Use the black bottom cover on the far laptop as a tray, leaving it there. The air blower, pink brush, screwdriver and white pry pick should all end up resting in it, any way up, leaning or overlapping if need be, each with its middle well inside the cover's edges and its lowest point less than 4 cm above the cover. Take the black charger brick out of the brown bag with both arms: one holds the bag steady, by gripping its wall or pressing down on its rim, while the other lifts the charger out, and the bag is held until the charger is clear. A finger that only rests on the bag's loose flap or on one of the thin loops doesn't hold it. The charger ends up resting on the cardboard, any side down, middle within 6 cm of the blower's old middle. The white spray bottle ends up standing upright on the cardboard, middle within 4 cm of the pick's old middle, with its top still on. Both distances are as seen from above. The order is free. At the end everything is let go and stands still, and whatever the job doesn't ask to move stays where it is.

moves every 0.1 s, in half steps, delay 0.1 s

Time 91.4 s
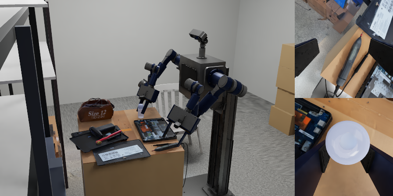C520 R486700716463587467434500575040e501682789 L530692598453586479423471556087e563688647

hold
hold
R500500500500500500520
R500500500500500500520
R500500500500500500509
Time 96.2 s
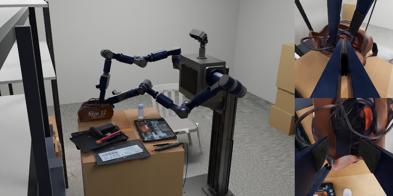C520 R422679713481597486499514599050e488625770 L432676707426542553558500581000e554674661

R493530495 L500516500
R495532496 L500514500
R496532494 L500508500
R495530496 L500506500
R496516499500500500472 L502504501
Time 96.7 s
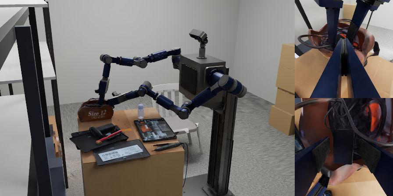C520 R420687712481597486499514599050e488626769 L431678707426541553558500582000e555675661

R498504499500500500472e501490498 L503504499
R500500500500500500486 L503504499
R500500500500500500486 L502504501
R500500500500500500486 L502504501
L500504500
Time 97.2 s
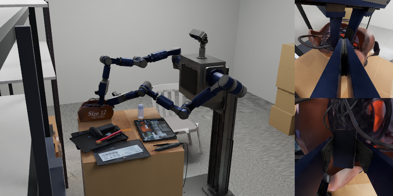C520 R420689711481597486499514599037e488625769 L431678707426541553558500581000e555676661

hold
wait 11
R500488494
R499478485
R499452487
R500438496499500502490
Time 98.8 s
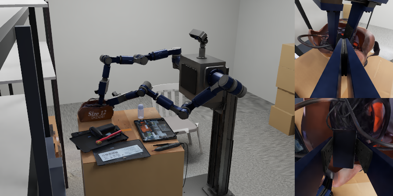C520 R420686710480597486499514599036e489619768 L431678707426541553558500581000e555675661

R499430497497500503490
R499430497497500503490
R508446514497502503490
R520470514499500502490
R534472523498498506490e480640503
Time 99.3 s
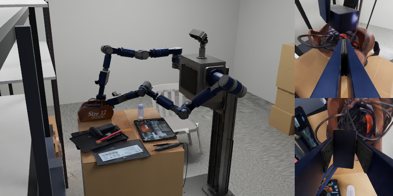C520 R421669711478596484499517599036e491615768 L431678707426541553558500581000e555675661

R569486549496496505490e488666508
R598504575
R609510579500500500490
R604508577499500502490
R601516574
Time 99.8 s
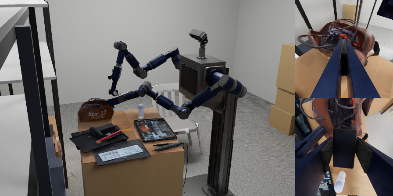C520 R443666726476595481498519598037e488649773 L431678707426541553558500581000e555675661

R598530569497500501490
R564574539501500498490 L502480501
R534614513505500493490 L502460501
R516628497507500492490 L522442482
R505628491507500494490 L542430469
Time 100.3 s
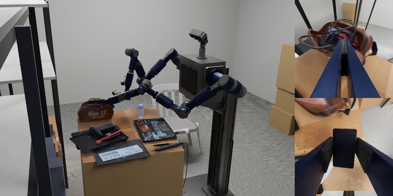C520 R460684736478596482498518598037e494670780 L433675706427543553558499581000e554674661

R503604493504500495490 L556442459
R502578494504500495490 L564452455
R501554496 L550468463
R501534498 L535478475
R500516500 L518490487
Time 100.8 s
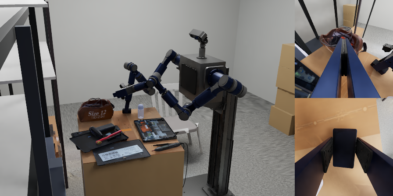C520 R461706735482597486498514599037e502683785 L446661696426542553558500582000e556677660

R500504500 L503496497
hold
hold
R500500500500500500516
R500500500500500500516
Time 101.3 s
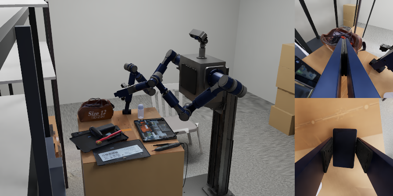C520 R461707735482597486498514599041e503683785 L447660695426542553558500582000e556678659

R500500500500500500507
hold
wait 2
R499476502
R501452503
R503428510
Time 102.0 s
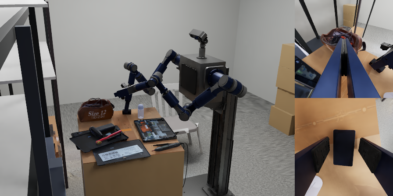C520 R461704735482597486499514599052e501682784 L447660695426542553558500582000e556678659

R503416516
R502426518
R504440518
R502468511
R499492502
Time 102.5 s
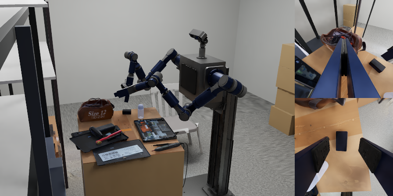C520 R462687739481597486499514599052e495672781 L447660695426542553558500582000e556678659

hold
hold
hold
hold
hold
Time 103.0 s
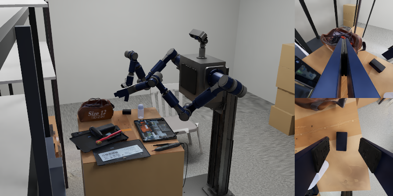C520 R461686739481597486499514599052e494671781 L447660695426542553558500582000e556678659

hold
hold
hold
hold
hold
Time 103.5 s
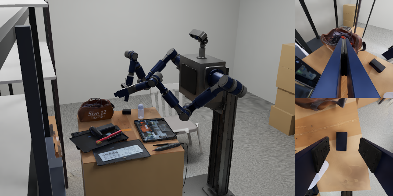C520 R461686739481597486498514599052e494671781 L447660695426542553558500582000e556678659

hold
hold
hold
hold
hold
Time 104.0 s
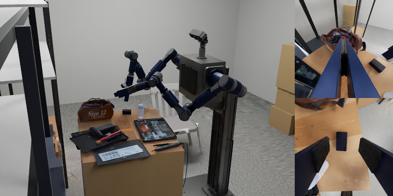C520 R461686739481597486498514599052e494671781 L447660695426542553558500582000e556678659

done
